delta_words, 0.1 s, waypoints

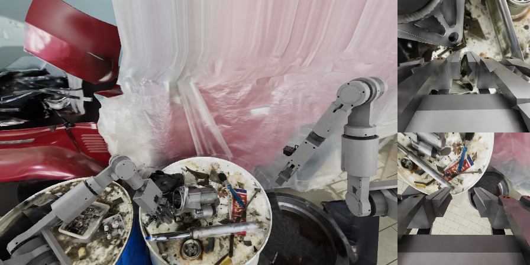R 295 518 454, -15 98 15, 71 0 71, 41. L -135 767 449, 41 91 -5, -18 2 -98, 10. Base. Camera 786, -1 58 82, 100 1 0

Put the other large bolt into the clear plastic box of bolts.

R right 0 tipaway 0 close 1 L left 5 up 5 near 5 tipaway 0 close 10 B500500499
